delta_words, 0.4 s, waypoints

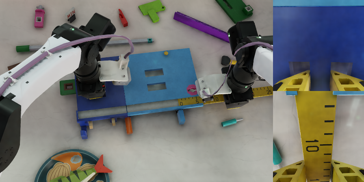R 277 823 354, 1 100 0, -16 0 99, 26. L -77 817 372, 10 99 5, 15 4 -99, 21. Camera 859, 4 91 41, 100 -4 0

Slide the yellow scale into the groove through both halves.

R left 8 down 1 near 4 tipleft 1 close 2 L tipaway 0 close 21
